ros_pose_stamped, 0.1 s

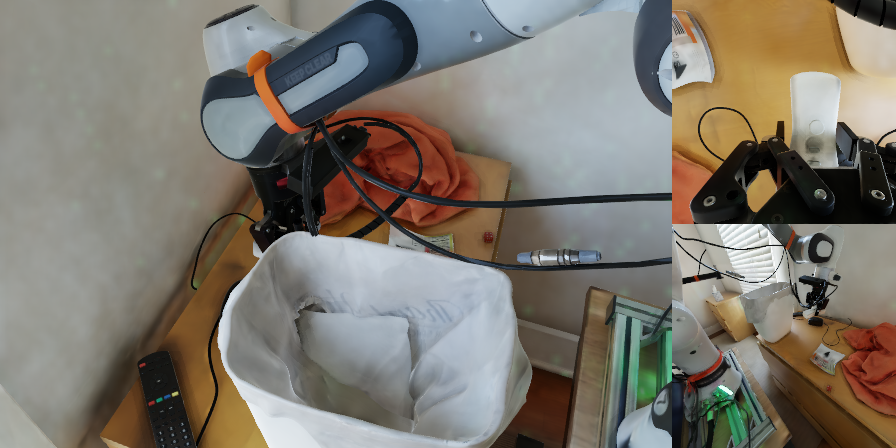R 551 -23 142, -27 10 -96, 12 99 7, 58. Camera 289 441 744, 29 -64 -71, -91 -41 0
pose: {position: {x: 0.5507, y: -0.0225, z: 0.1423}, orientation: {x: -0.056, y: -0.988, z: -0.043, w: 0.140}}
gripper: {position: 0.0583}

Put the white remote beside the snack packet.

pose: {position: {x: 0.4743, y: -0.0705, z: 0.1188}, orientation: {x: 0.017, y: -0.990, z: -0.056, w: 0.128}}
gripper: {position: 0.0187}
